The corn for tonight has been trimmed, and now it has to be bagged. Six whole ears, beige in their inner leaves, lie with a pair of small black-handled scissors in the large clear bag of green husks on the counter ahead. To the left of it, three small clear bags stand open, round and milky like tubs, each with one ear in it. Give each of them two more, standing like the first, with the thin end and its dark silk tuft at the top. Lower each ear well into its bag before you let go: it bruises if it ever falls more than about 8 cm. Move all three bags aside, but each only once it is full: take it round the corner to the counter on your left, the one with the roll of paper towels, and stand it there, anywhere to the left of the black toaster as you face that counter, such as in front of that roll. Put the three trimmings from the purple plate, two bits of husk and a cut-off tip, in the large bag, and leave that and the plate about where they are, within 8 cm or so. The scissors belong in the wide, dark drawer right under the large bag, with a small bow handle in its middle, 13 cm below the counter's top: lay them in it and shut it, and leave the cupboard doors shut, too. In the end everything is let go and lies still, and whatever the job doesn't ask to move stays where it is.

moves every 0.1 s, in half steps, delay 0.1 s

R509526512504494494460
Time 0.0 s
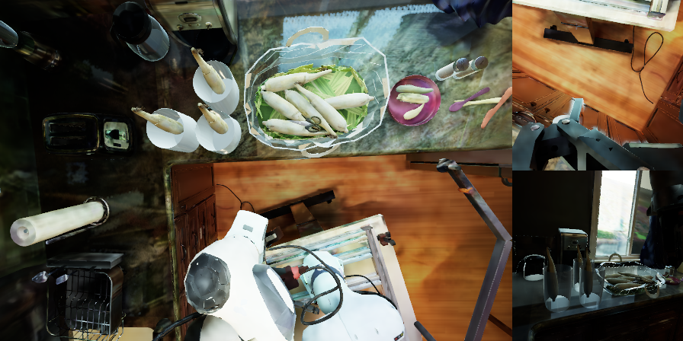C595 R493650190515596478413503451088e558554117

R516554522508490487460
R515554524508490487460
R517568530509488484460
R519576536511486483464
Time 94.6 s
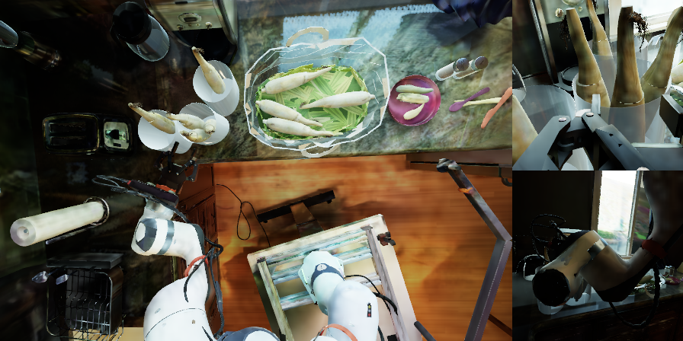C595 R431671259533520592593511464058e489582153

R516458443498514511500
R542450457495526521500
R563442469494534530500
R570436477494538536500
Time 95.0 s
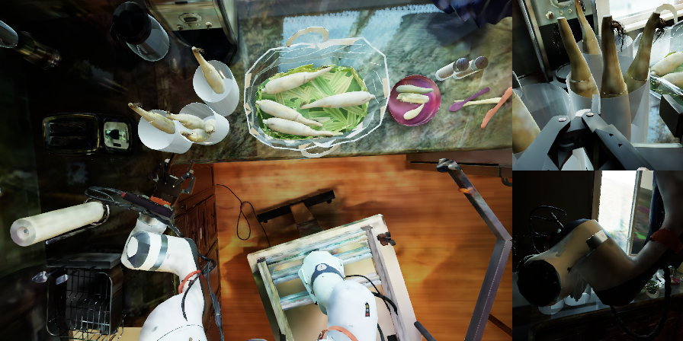C595 R431667251539524589589515457058e491578150

R575438479495540538500
R579442484495540538500
R580446486495540538500
R579450489495540538500
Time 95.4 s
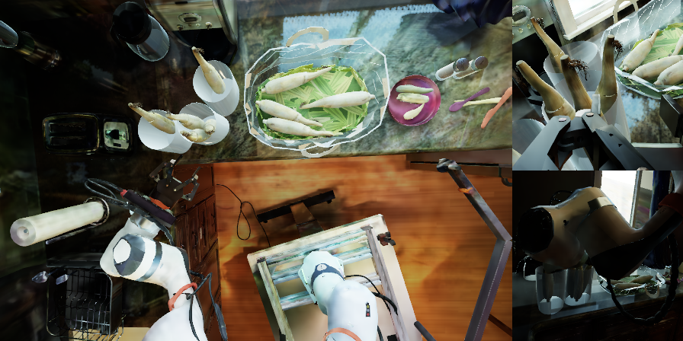C595 R441658248550535579575527440058e498572150

R578452493495542538500
R575456496495542538500
R573460503497542537500
R571464508497542537500
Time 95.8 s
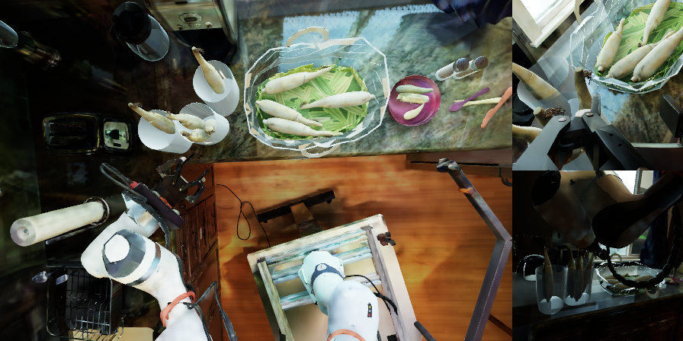C595 R451652248557549566555536425058e506566152

R569470515497542537500
R568474522497542537500
R564480530497542537500
R559484538495542538500
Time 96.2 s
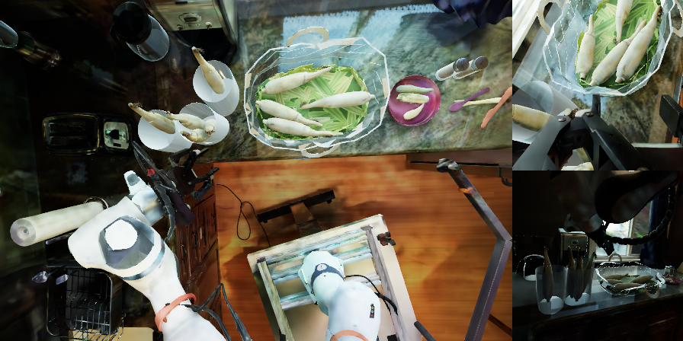C595 R461648250560562551531541414058e513562154

R550490550495540540500
R543494559497540539500
R536498564497540539500
R528502566497542539500
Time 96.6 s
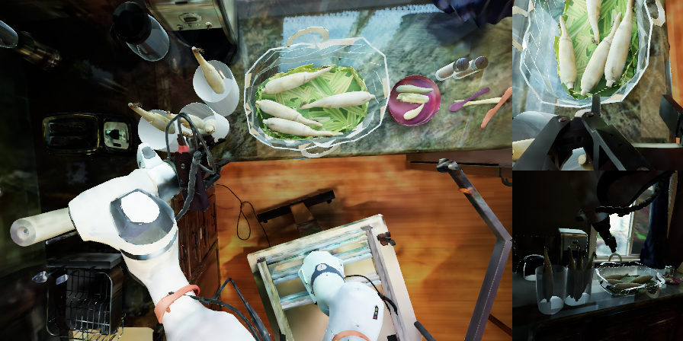C595 R470647256556575535505540408058e518561158

R518508568499542539500
R511512571498542537500
R501518572498542535500
R493524575498542535500
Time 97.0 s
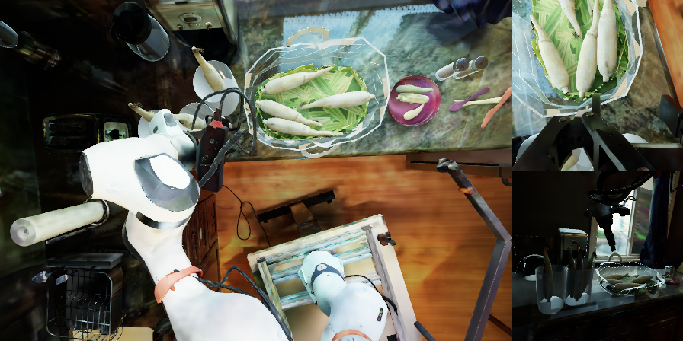C595 R475648263547585523482535408058e520561161

R484532578499542532500
R476536581499542532500
R467540580498542530500
R462544582498542530500
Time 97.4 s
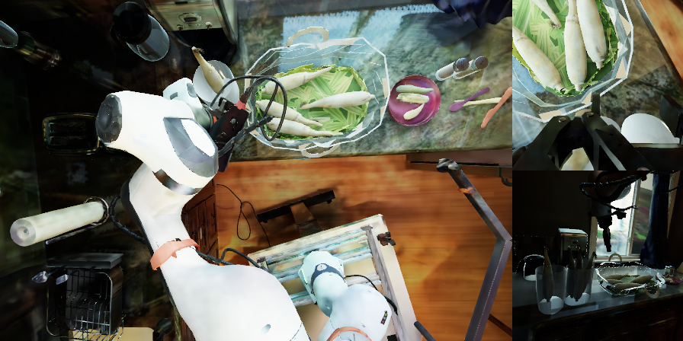C595 R475652271533594510457524413058e519563167

R457548581498542530500e472556574
R453550581498542530500e474560575
R463538562499530520500
R464536558499528520500
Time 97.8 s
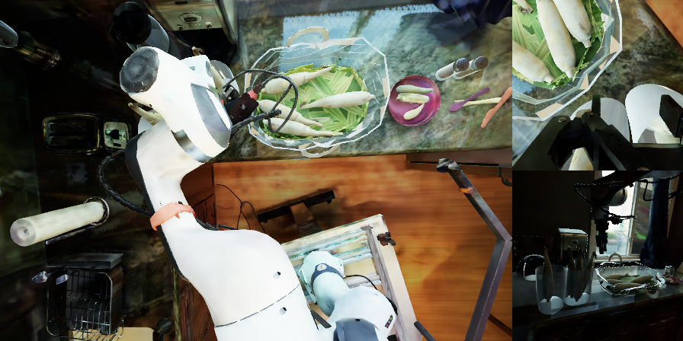C595 R470658281515599501435510425058e516570176

R461532552498528518500
R461530550499528520500
R473524544500520513500
R476524540500518511500
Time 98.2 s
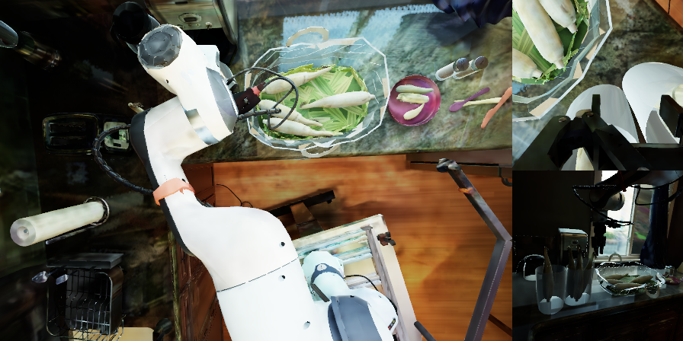C595 R466662286504600497426501433058e515574182

R477522536501516508500
R476522534501516508500
R480522533501514508500
R482522532501514508500
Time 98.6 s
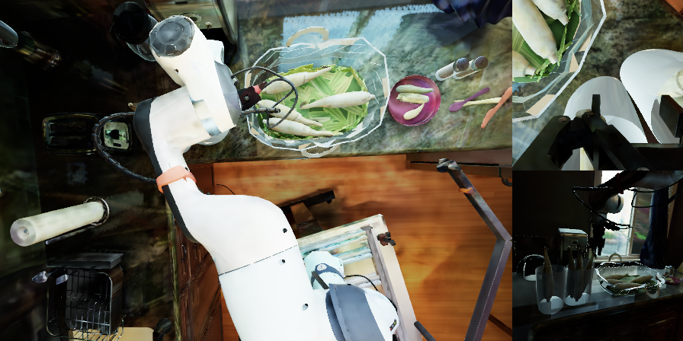C595 R464664289499600495422496438058e514576185

R482520532501514508500
R482520532501514508500
R484518527500512506500
R487514524501508502500
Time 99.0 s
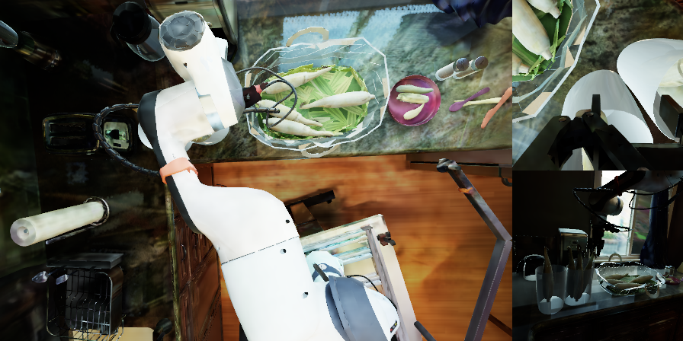C595 R463666291494600495419492442058e514578186

R490512519
R491510516
R492510513
R492510513
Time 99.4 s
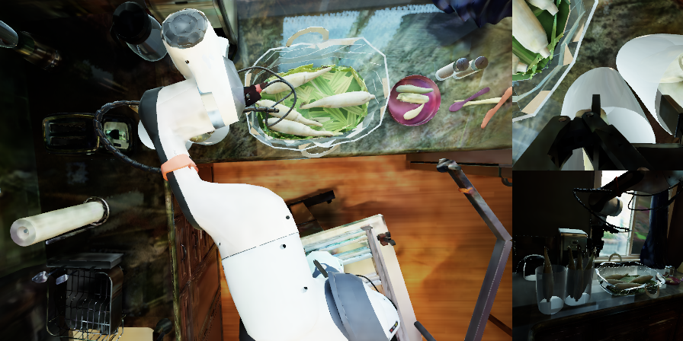C595 R462667292493600495418491443058e514579187

R494510513
R497508510
R500504506
hold
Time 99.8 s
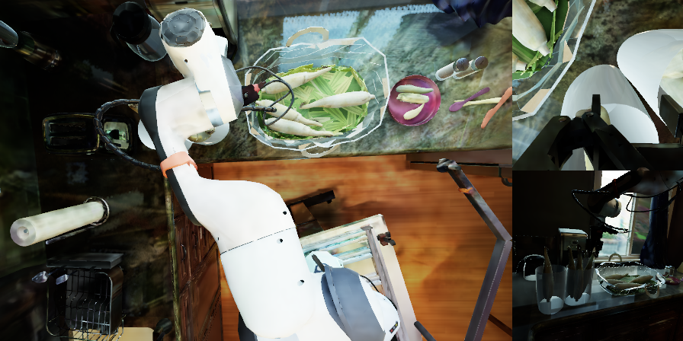C595 R461668293493600495417491445058e514580188

hold
R502496499
R501498497
R503498497
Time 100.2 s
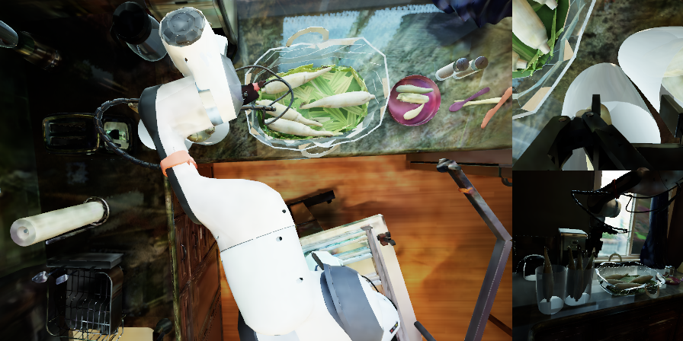C595 R461668294493600496417492445058e513581189

R503500497
R503500497
R503498497
R503498497
R503500497
R503500497
R503500497
R503498497
R502498495
R501498496
R501498496
R501498496
R478502480500500500477
R455506465500500500477
R441520455500500500481
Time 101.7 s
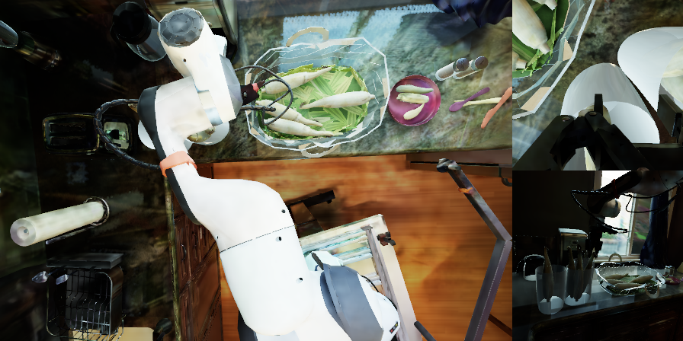C595 R460668293493600495417492445049e513581189

R439530454500500500491
R457528469
R478536487
R494540502
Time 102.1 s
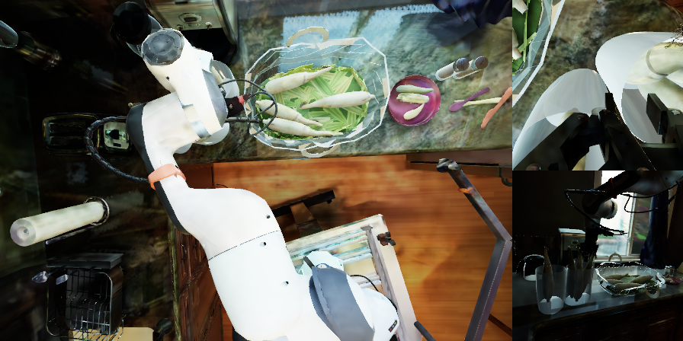C595 R452671286493600493418491444035e511581187

R503544509
R502536510
R498534511
R494532513
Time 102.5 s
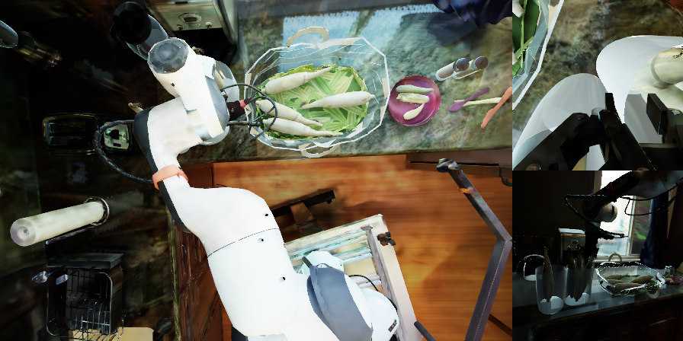C595 R452676285494600493417491445035e510581187

R494530513
R494532513
R494532513
R492532513
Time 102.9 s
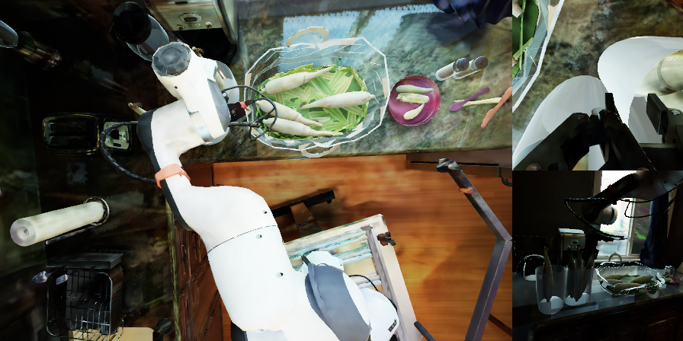C595 R453679285494600493417491445035e510582187

R492528513
R492522513
R492516513
R492512513
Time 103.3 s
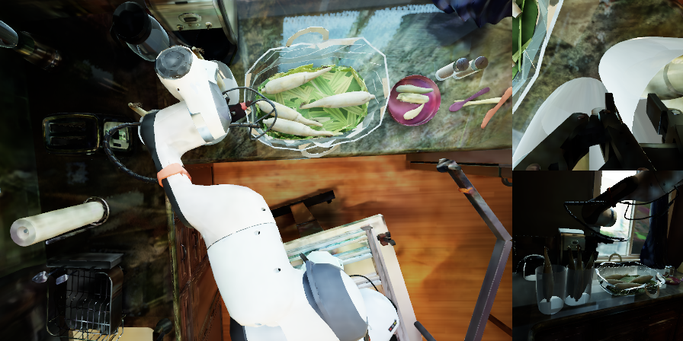C595 R453681285494600494417492445035e509583187

R492510513
R493510511
R495508508
R498504505
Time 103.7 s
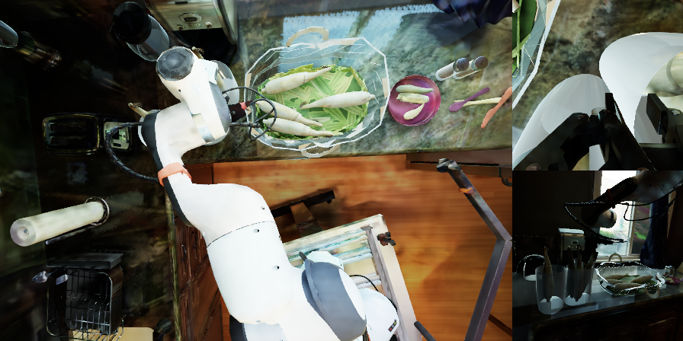C595 R452682286493600495417492445035e509583188

R499500504
R501498504
R501496504
R501496502
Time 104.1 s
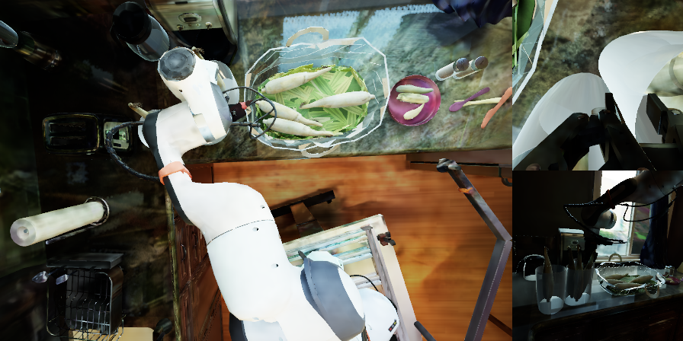C595 R452683287493600495417491445035e509584188

hold
hold
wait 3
R499500498500500500465
R499500498500500500465
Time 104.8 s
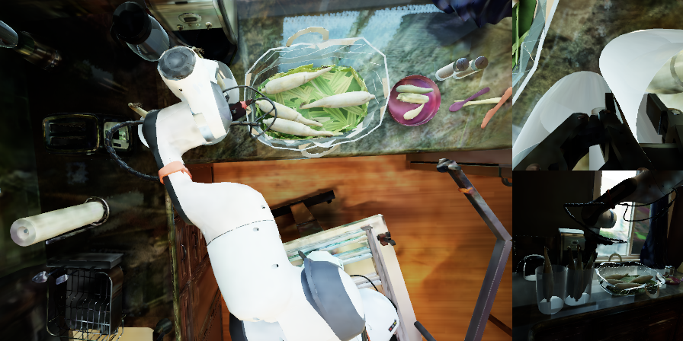C595 R452683287492600495417491445035e509584188

R499500498500500500469
R501500497500500500479
R502500499500500500489
R499500498500500500492
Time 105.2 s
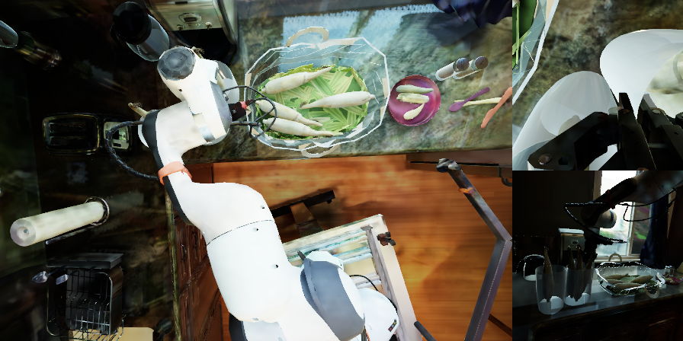C595 R452683287493600496417491444008e509583188

R499500498500500500492
R499500498500500500492
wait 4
R501466496502500495492
R502432493504500492492
R507420466505496492492
R512408440505492492492
R519402417504490494492
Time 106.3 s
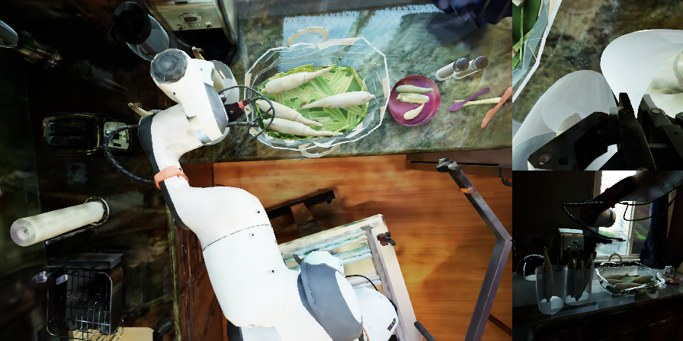C595 R451680286496600498419495442008e508582186

R521416424501494497492
R526434414500494500492
R531450408500492500492
R533462399501490502493
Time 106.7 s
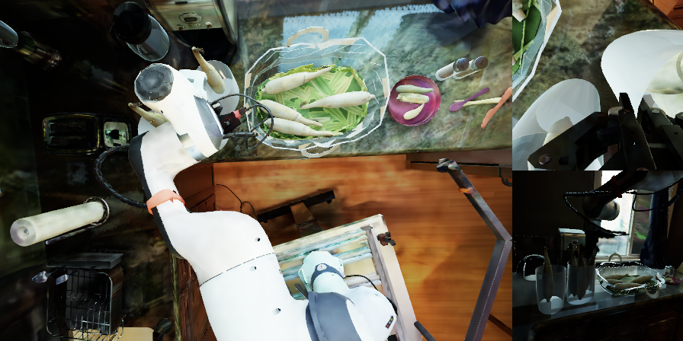C595 R452674277499600498422498438007e511574179

R526464414503490503493
R524462408503488503493
R525460406504486505493
R525458398504486505493
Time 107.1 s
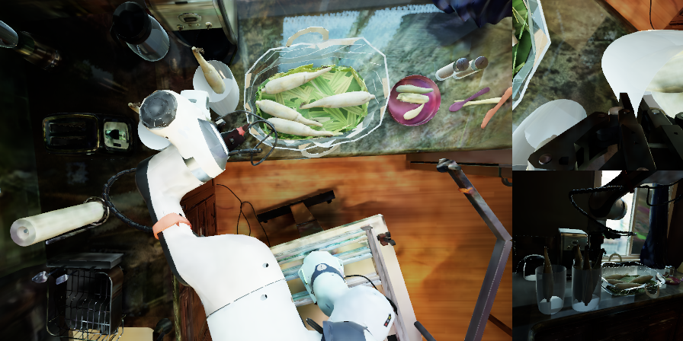C595 R455674264500600497425498434007e515568172

R522458413504488505493
R516458409505486507493
R509458407505484507493
R506460400506482506493
